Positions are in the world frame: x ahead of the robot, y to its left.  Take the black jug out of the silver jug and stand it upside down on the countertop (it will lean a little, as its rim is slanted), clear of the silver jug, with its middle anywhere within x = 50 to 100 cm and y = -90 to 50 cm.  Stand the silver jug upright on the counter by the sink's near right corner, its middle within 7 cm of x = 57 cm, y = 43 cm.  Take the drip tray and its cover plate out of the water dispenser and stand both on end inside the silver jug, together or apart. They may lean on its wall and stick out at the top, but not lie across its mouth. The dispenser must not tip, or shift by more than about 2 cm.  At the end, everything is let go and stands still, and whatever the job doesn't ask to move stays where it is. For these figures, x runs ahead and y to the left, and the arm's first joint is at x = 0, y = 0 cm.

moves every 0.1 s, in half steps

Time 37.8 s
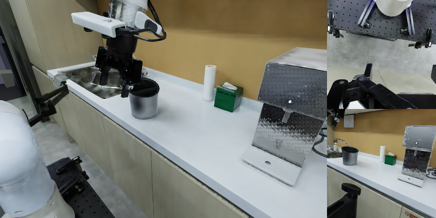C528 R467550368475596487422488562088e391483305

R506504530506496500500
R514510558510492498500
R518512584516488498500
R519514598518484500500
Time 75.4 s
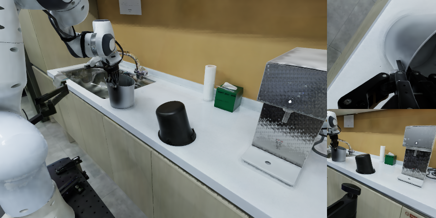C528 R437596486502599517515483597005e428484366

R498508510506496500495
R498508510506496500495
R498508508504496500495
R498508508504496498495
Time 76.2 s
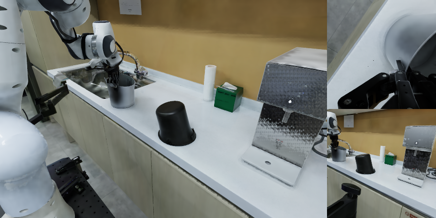C528 R438597488503598519514481597005e428484367

R498502496
R498502496
R498502496
R498502496
R498502496
R498500496
R498500496
R498500496500500500531
R498500496500500500531
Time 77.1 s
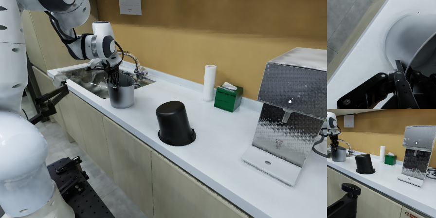C528 R437597487503598519513481597013e428484367

R500500496500500500529
R504494502502500500519
R506490504502502500510
R506490506
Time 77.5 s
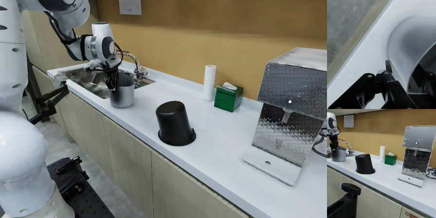C528 R436598487502598519513481597037e428484367

R506490504
R506490504
R506492502
R504494502
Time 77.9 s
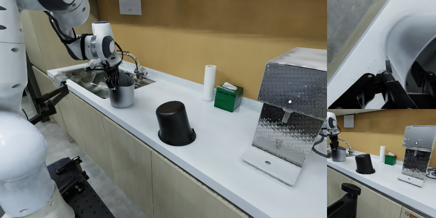C528 R437597487503598519513480597037e428484366

hold
hold
R498454488
R498408478
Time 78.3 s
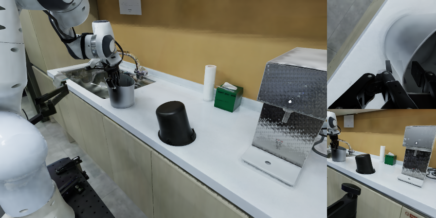C528 R438595487503598520514480597037e427483365

R514398456504508504500
R530408436508516506500
R534440428506518506500
R544474414508522506500
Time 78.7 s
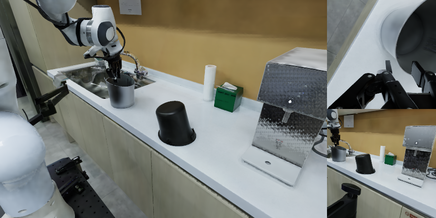C528 R442581482501597525523476594037e422479355

R548492410510526508500
R552500414512528508500
R558500414514530506500
R560498414516532506500
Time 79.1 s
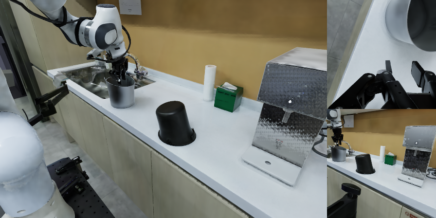C528 R451580472500595530538472588037e416476347

R556496418516530506500
R558494418516532506500
R558494416516532506500
R556494420516530506500
